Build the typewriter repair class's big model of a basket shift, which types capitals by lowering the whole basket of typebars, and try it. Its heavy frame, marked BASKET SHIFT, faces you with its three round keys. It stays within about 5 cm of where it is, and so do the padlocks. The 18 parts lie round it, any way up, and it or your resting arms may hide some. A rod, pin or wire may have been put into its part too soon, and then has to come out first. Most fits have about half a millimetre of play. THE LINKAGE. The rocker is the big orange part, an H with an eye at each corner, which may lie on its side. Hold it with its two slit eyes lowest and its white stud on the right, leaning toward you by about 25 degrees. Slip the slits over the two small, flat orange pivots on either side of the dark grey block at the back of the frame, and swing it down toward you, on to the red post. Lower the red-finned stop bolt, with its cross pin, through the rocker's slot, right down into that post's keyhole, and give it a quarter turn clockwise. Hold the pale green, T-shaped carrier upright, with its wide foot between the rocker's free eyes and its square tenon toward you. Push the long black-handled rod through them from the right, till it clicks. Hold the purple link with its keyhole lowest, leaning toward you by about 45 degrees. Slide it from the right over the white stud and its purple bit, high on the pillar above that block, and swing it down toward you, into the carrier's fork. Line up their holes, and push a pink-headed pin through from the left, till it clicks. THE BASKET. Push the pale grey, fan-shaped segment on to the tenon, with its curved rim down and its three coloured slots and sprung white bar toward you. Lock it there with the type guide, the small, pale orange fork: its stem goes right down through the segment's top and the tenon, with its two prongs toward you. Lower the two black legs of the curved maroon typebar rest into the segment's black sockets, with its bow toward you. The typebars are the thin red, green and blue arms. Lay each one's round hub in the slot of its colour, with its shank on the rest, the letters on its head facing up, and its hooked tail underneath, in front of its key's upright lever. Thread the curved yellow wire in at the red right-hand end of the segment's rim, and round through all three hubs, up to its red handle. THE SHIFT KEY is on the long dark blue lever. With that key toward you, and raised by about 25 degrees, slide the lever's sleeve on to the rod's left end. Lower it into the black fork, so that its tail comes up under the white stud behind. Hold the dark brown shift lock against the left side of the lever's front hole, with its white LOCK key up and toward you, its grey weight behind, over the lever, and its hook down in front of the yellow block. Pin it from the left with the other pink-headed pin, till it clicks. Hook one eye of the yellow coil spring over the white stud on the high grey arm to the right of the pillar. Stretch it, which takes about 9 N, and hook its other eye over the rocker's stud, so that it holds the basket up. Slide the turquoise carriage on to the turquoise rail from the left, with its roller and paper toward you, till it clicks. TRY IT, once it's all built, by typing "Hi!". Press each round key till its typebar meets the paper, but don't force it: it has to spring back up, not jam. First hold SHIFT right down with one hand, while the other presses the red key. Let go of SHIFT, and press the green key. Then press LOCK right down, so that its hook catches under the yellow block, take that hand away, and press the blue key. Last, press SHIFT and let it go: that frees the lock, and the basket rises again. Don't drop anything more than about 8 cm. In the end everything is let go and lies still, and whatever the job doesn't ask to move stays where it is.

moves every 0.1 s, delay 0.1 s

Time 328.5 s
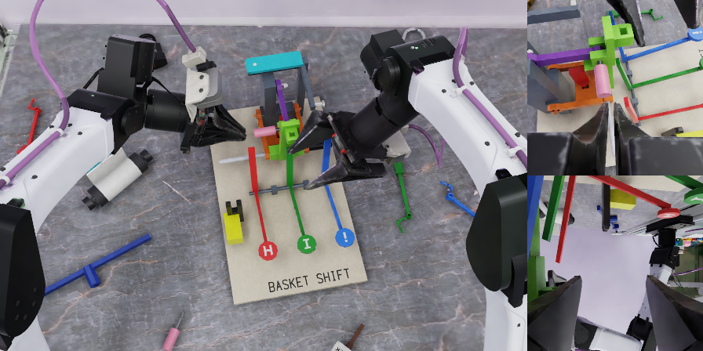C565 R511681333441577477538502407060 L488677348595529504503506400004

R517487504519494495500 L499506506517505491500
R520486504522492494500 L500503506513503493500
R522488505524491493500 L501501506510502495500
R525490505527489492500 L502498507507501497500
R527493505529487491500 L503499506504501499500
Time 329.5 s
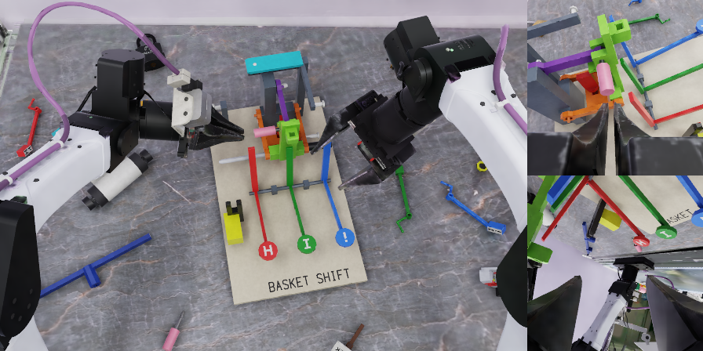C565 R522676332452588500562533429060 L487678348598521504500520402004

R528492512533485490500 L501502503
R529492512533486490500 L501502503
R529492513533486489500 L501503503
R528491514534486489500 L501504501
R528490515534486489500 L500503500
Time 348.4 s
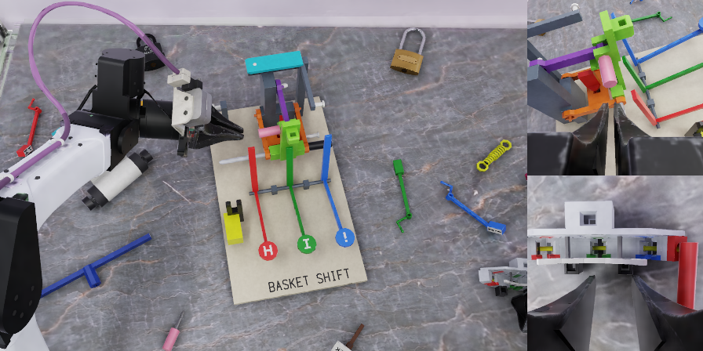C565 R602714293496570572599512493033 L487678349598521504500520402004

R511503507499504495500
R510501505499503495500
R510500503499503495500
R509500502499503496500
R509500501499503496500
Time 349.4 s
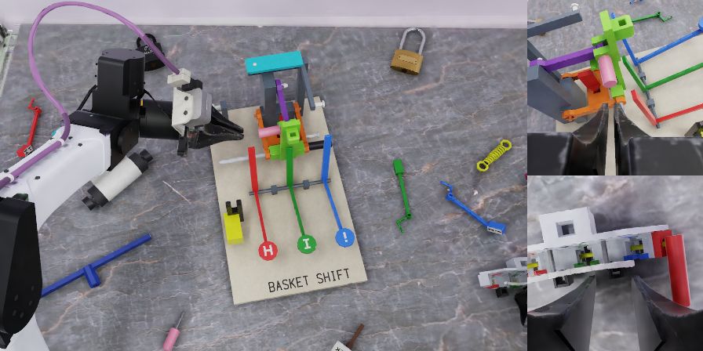C565 R605715295501571571599508490033 L487678349598521504500520402004

hold
hold
R500495496
R501490492501500500500
R501486488
R500483487
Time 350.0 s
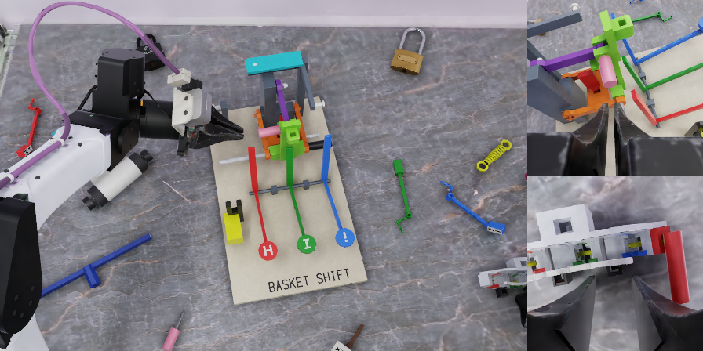C565 R605715293503571570599507488033 L487678349598521504500520402004

R497480490502497500500
R495478492502496501500
R494477493502496501500
R494477493502496502500
R494478493502496502500
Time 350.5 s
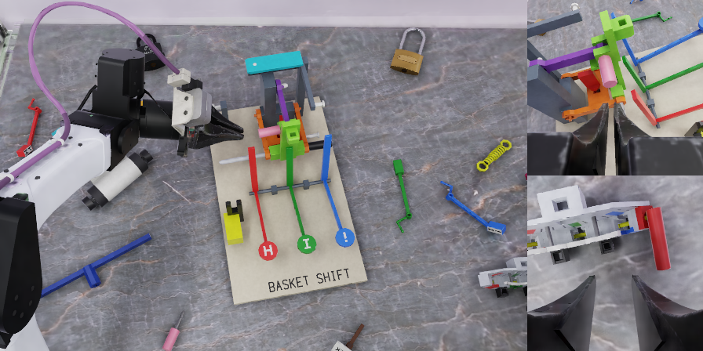C565 R606709289506571570599505487033 L487678349598521504500520402004

R493478492502496502500
R493483495502496502500
R493487498502496502500
R493491501503496502500
R494491502503496502500
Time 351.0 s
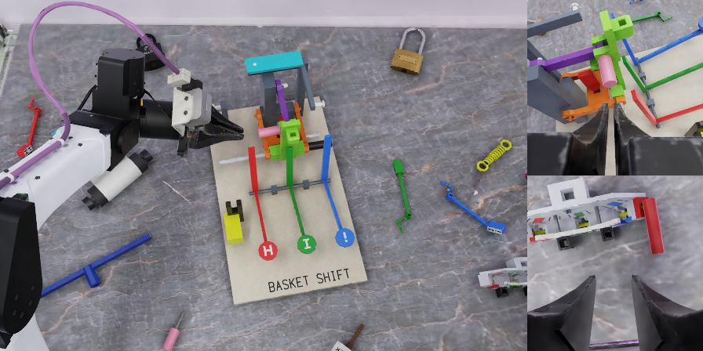C565 R606706286504572569599506487033 L487678349598521504500520402004

R496491503503497501500
R497490503503497501500
R499491503503498500500
R499494503503498500500
R499498501
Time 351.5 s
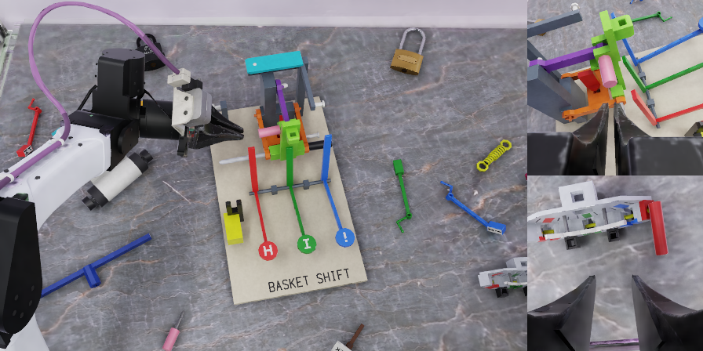C565 R605704287502570571599507490033 L487678349598521504500520402004

hold
hold
hold
hold
R491501501499497500508
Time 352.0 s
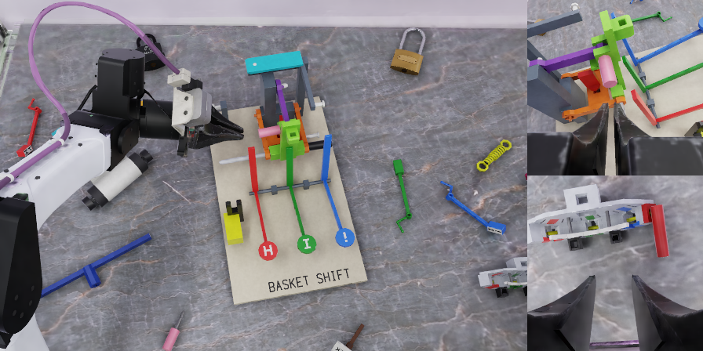C565 R605703287501570572599508491033 L487678349598521504500520402004

R484501502499493500508
R479501503499491500506
R482503502499493501500
R483505500498494502500
R484506499498495503500
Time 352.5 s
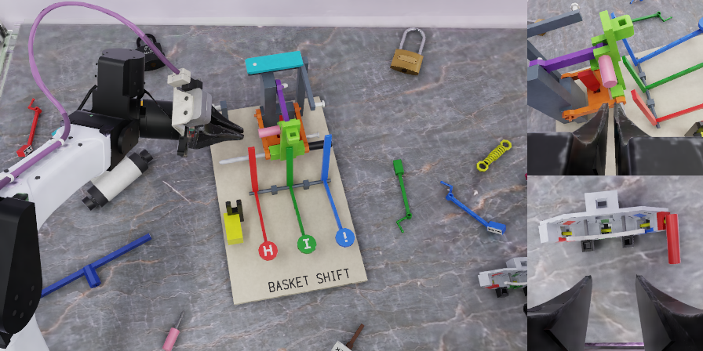C565 R601702288498569572600506498040 L487678349598521504500520402004

R483506499498494503500
R483506499499494502500
R483506499499494502500
R483506499499494502500
R484507498498495502500
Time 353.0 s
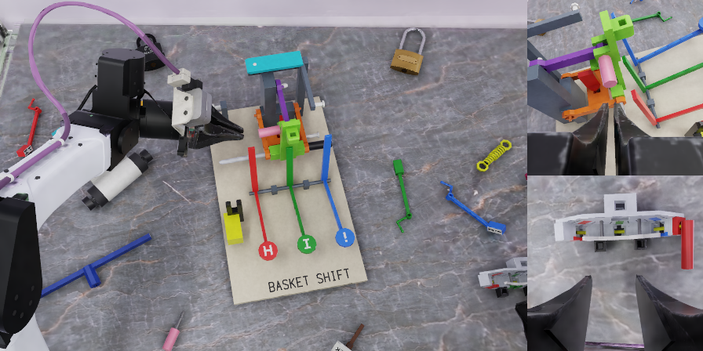C565 R598701289493569572600505504040 L487678349598521504500520402004

R487509498498497503500
R490509497498498503500
R492510496498499503500
R492510496498499503500
R492510496498499503500
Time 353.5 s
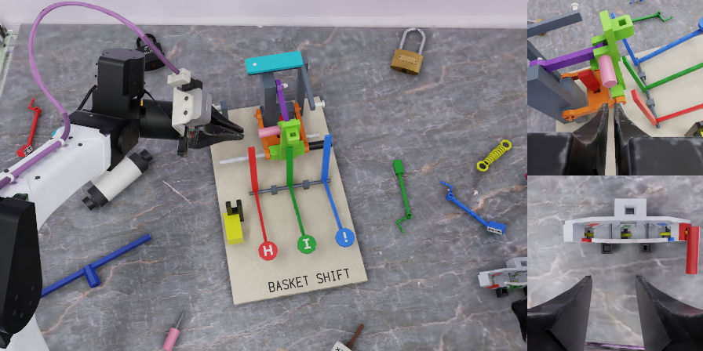C565 R596701289492569572600505507040 L487678349598521504500520402004

R493508497498500503500
R496504499
R498501500
hold
hold
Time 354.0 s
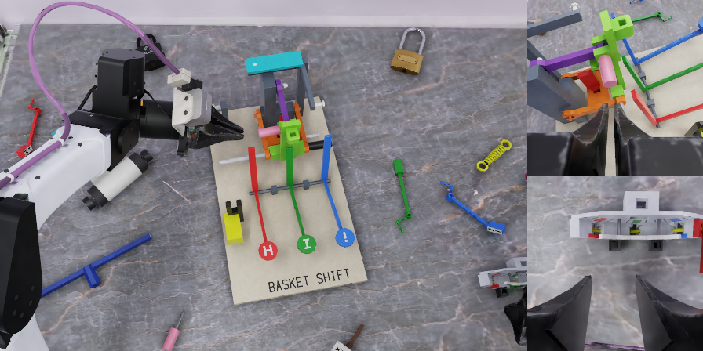C565 R594703288490570571599507508040 L487678349598521504500520402004

hold
R500503501
R500506502
R501507503
R504507505
R506506507
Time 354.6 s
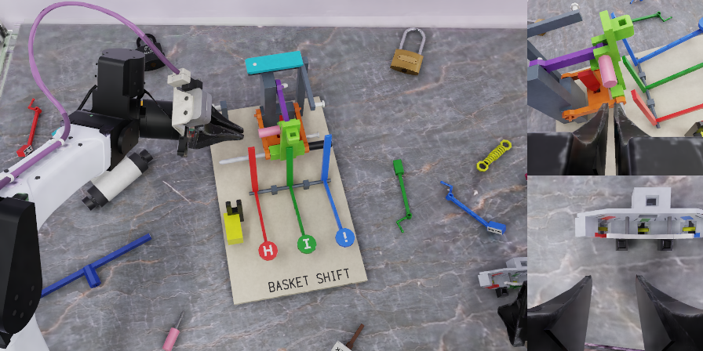C565 R592705289487570571599510508040 L487678349598521504500520402004

R507506506
R508506506500502497500
R509507506499503497500
R509507505499502497500
R509507505499503497500
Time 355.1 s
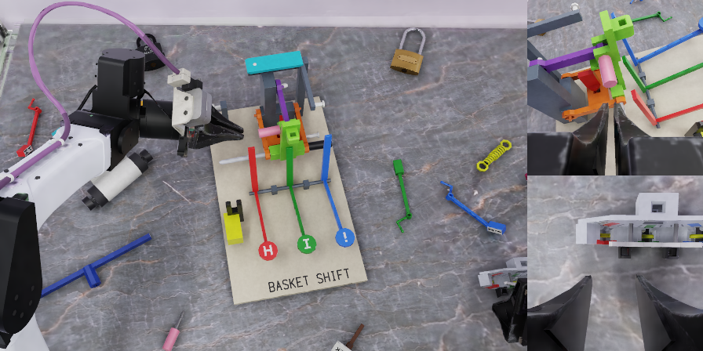C565 R591708290486569571599511509040 L487678349598521504500520402004

R510507505499503496500
R510507506500503496500
R510507506500503496500
R510507506500503496500
R510506506500503495500
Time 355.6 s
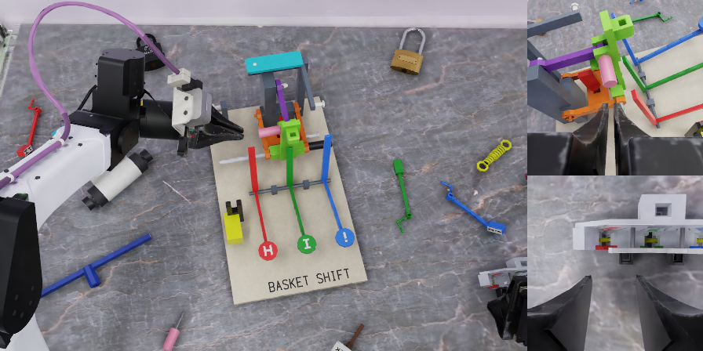C565 R591711292485570570599512508040 L487678349598521504500520402004

R510505507500502495500
R511505508500503495500
R511504507500503496500
R510505508500503496500
R511504508500503495500
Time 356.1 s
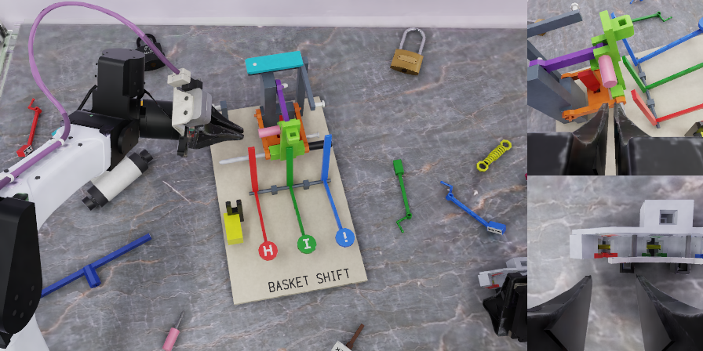C565 R591713293485570570599512508040 L487678349598521504500520402004

R510503508501502495500
R511504508501503495500
R511504509501503495500
R511503508501503495500
R511501507501503495500
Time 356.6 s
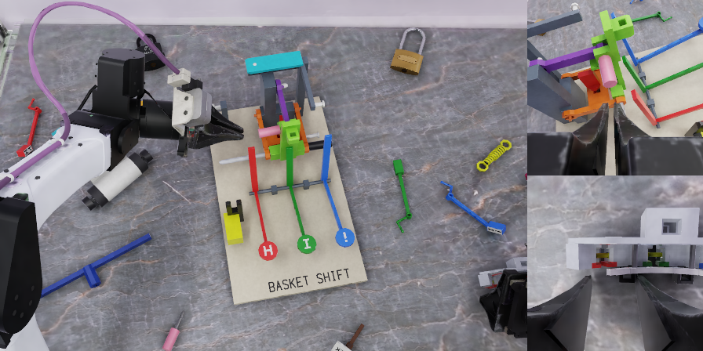C565 R590715295485570570599512509040 L487678349598521504500520402004

R512500505501503495500
R510501502500503496500
R509501502499502496500
R509500501499502496500
R508500501499502497500
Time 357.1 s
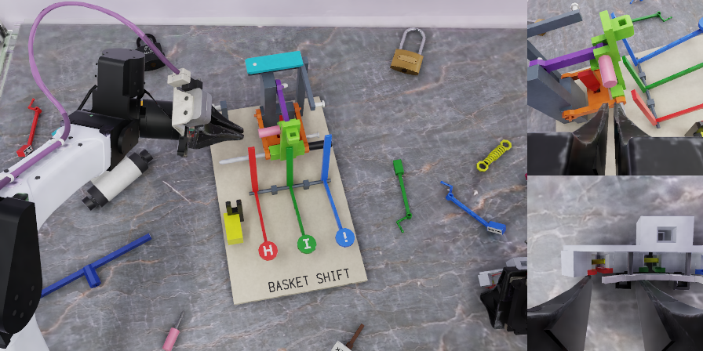C565 R591715296487570570599511508040 L487678349598521504500520402004

R506499501500502497500
R505499501
R503499501
hold
hold
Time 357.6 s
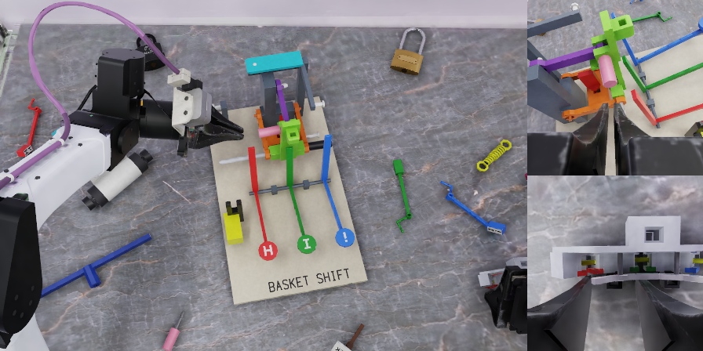C565 R593715296490571570599508506040 L487678349598521504500520402004

hold
R500500500500500500460
R500500500500500500460
R500491500500500500475
R500481500501500500489
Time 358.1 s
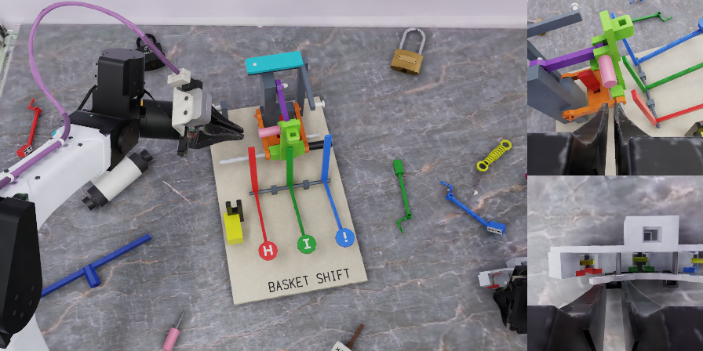C565 R593715296490571570600508506012 L487678349598521504500520402004

R500473500501500500489
R501465502501500500489
R502472503
R500483500
R498493498
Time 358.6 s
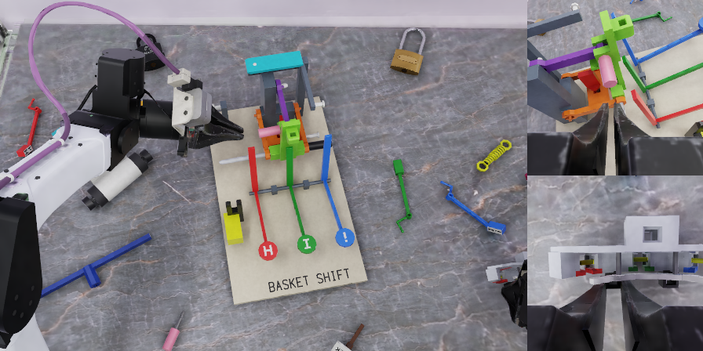C565 R594708296491570570600507506013 L487678349598521504500520402004

R498494499
R501493502
R502492503
R503492504
R503492504
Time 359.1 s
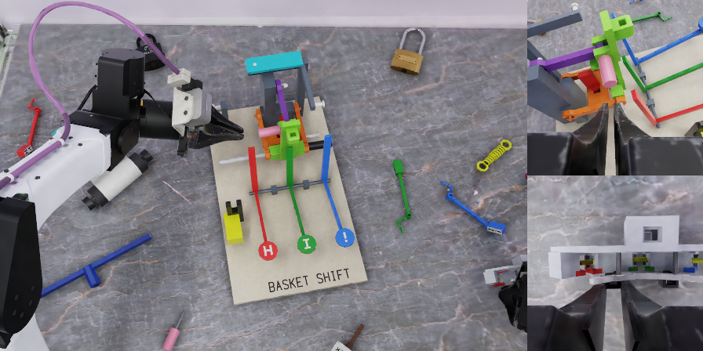C565 R593708295490572569599509505013 L487678349598521504500520402004

R502495503
R500498501
hold
hold
hold
R486494505501498500490 L499497502499498499513
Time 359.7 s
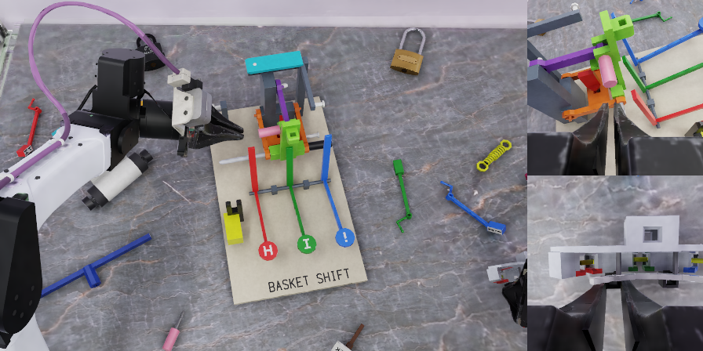C565 R593707296490571570600508505013 L487678349598521504500520402004

R473487510 L498494503496496499513
R462482513501498500490 L498491504494495499509
R473488508 L498493503494495500500
R479491506497506501490 L497491504493494500513
R480492507496508500490 L496488506492492500513
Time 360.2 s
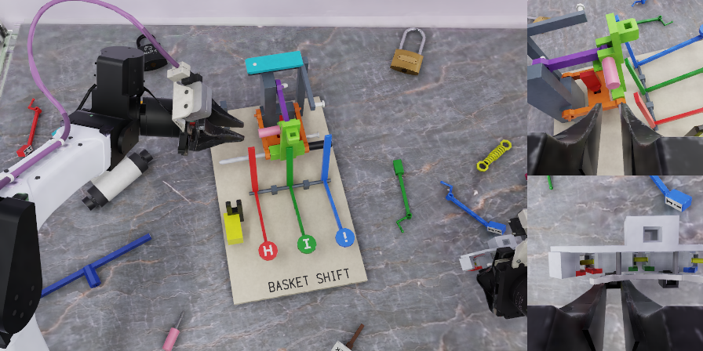C565 R581700300484568572599507514013 L487677350598521506503514401019

R472488511497507499490 L495484508491490500509
R468484515499506498490 L494483509490489500513
R472483517500509498490 L493480511490488499513
R475483519501511497490 L492478511490488499509
R475484521501511497490 L491478512490487499513
